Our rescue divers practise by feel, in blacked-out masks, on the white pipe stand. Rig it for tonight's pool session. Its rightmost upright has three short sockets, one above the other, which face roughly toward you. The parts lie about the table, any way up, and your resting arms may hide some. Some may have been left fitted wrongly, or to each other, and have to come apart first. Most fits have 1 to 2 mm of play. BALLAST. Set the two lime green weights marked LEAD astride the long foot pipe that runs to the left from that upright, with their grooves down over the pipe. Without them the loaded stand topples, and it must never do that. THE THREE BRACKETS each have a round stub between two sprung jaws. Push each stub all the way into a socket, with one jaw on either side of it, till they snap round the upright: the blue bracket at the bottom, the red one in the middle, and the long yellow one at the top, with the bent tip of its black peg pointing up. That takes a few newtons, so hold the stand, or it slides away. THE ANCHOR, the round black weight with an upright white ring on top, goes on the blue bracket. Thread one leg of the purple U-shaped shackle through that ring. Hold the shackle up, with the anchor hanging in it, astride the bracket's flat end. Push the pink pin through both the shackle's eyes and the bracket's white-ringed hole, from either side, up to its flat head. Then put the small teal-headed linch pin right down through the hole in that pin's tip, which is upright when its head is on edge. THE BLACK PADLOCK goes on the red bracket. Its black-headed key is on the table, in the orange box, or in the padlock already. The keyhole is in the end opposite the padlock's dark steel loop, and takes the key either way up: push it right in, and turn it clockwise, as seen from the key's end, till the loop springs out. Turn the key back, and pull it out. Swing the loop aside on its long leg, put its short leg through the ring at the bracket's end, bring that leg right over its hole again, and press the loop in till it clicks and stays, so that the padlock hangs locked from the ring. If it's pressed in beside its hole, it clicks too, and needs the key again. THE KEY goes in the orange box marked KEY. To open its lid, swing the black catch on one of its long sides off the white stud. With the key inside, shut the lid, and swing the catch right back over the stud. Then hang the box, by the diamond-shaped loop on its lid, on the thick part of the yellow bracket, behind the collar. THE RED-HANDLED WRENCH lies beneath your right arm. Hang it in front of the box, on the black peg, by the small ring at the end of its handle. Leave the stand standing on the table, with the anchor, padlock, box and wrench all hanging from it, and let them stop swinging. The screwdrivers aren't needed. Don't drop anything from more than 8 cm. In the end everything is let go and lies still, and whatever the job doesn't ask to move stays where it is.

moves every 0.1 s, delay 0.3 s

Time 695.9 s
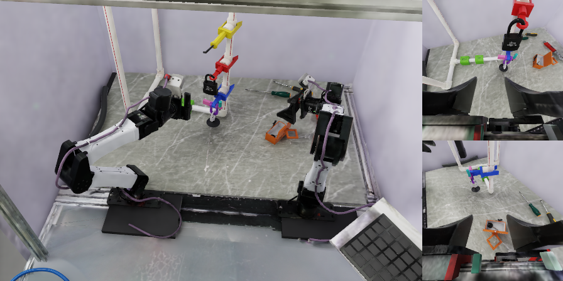C547 R573747519420518557558501581087 L473731512535529589593499464069

R516534485505500505500 L474517486483499506500
R520541484504502506500 L468515483481499507500
R517539482505502506500 L465517479479500508500
R508528484505500504500 L472519481481501508500
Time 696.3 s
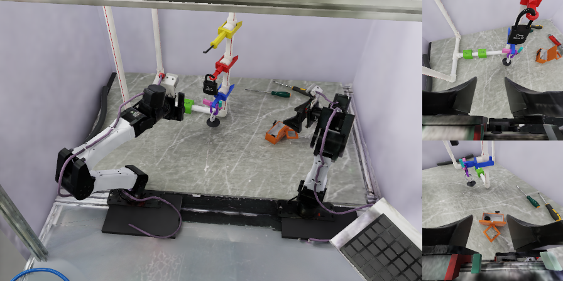C547 R580756517422515561562502578087 L467732509533538587594498465069

R504523485506499503500 L475521479480502508500
R501517487506498503500 L479521479481504507500
R500519485505498503500 L478519481482503507500
R498516485503498504500 L484517486485503506500
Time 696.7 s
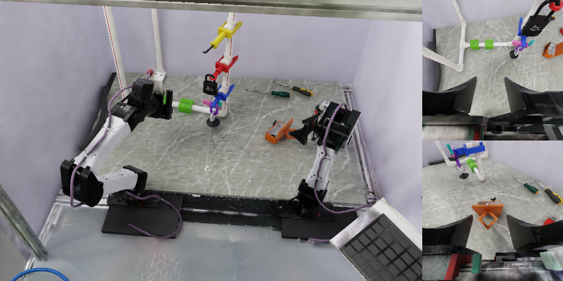C547 R587767515426512567567502574087 L457732505528550582595498469069

R497512486503498503500 L489517487487504505500
R495510486503498503500 L491514488488504504500
R494511486501498504500 L490513491489502503500
R493512485500498505500 L491511492490502503500
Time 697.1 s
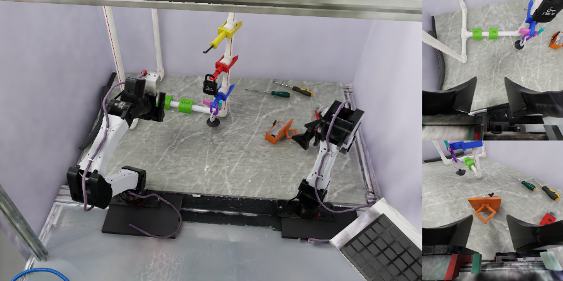C547 R589771514427509568568500573087 L450733500526559577595499469069

R493510486500498505500 L493512493490502503500
R493509486500498505500 L493512493490502503500
R493509486499498505500 L493511494490502502500
R492507487499497505500 L494510495491502502500
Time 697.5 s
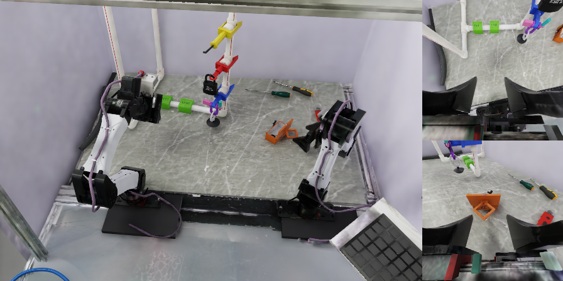C547 R590774513428508569569497572087 L447733498524563574595499469069

R491506487498497505500 L496510497493502501500
R490505487498497505500 L500510497494502501500
R490505487498497505500 L500510498494502500500
R490505487498497505500 L501509499495501500500
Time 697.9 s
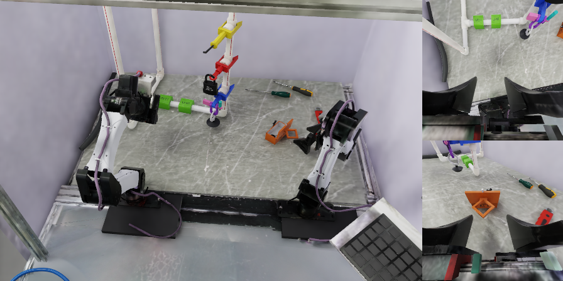C547 R591775512429507570570497571087 L445734497523567571595500469069

R490505487498497505500 L501509499495501500500
R491504489498497504500 L500508500496500500500
R493502493499498503500 L500506500497500500500
R496501496 L500504500
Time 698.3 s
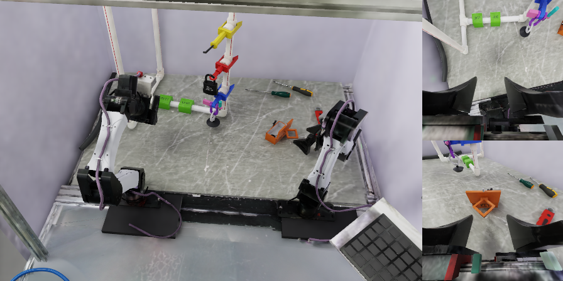C547 R590776511428506569569499572087 L445735496524568569595500468069

R498500498 L500502500
L500502500
hold
hold
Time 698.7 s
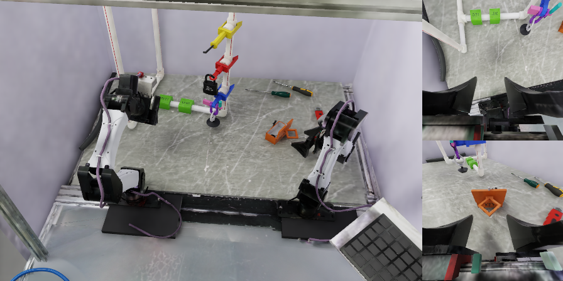C547 R588777509427505568568501573087 L445736497524570568595499468069

hold
hold
hold
hold
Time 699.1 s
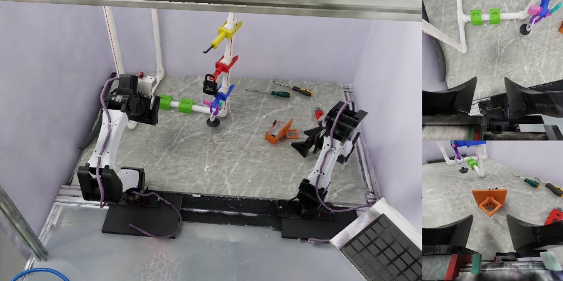C547 R588776509427505568568501573087 L445736497524570568595499468069

hold
hold
R495501505501499500500
R490501509
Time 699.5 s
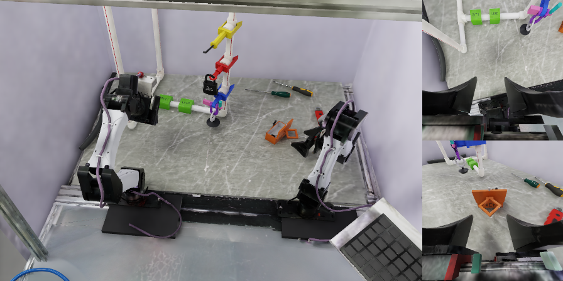C547 R588776509427505568568501573087 L445736497524570568595499468069

R489502509
R487499511
R492496513503501497500
R493496514503502497500
R495499511501503498500
